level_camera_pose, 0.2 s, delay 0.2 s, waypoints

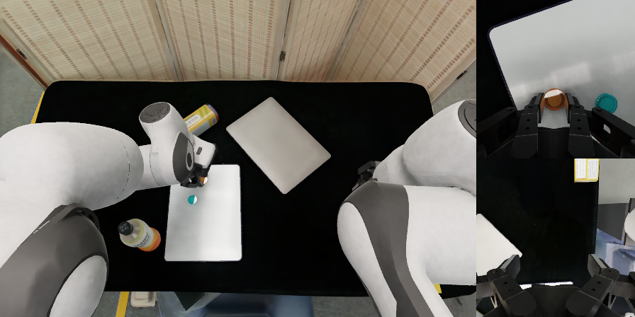R 232 556 135, -1 100 -1, -4 -1 -100, 85. L -130 826 311, 17 98 -9, -33 -3 -94, 26. Camera 852, -2 91 41, 100 2 0
R558639284499600499496499400085 L467706328517598491467497406026

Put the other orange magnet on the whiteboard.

L468706329517598494468500405000
